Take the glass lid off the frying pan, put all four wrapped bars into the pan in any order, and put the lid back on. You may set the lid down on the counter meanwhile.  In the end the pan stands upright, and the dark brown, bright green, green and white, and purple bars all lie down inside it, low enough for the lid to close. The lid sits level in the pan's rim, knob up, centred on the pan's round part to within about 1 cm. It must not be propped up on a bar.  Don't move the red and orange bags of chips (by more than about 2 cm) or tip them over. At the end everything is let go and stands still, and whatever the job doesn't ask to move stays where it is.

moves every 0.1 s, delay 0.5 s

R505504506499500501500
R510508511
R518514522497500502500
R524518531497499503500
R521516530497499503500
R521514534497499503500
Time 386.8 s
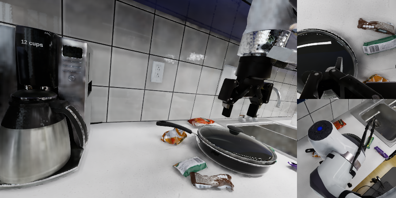C511 R570524332504600506403505477087e627410238

R520511537498499503500
R521509539498499504500
R524507542499499503500
R525506543
R524505543
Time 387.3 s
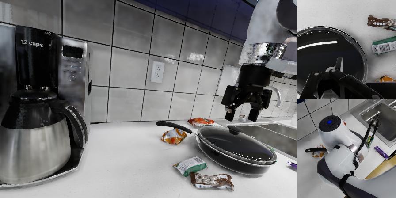C511 R577529338503600503403504478087e627411243

R523507542
R521508539
R519509535
R515508530
R510510524
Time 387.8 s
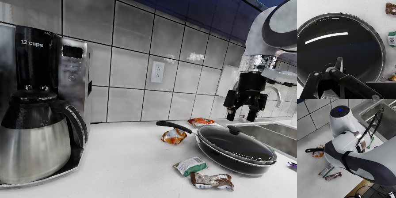C511 R587532350502600501403502477087e626412252

R507511519
R505511515
R504510513
R504508513
R504507513
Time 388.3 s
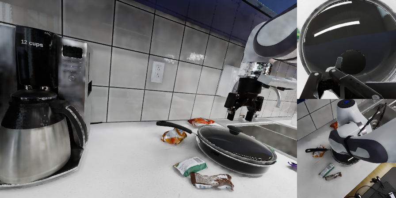C511 R595535360501600500403501478087e626414260

R504507513
R504507512
R504504511
R503502509
R502500509
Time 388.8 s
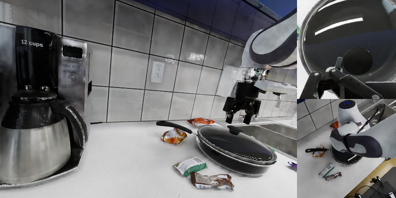C511 R597540363501600500403501477087e625415264

R502499508
R502498508
R502498508
R501499506
R501500504
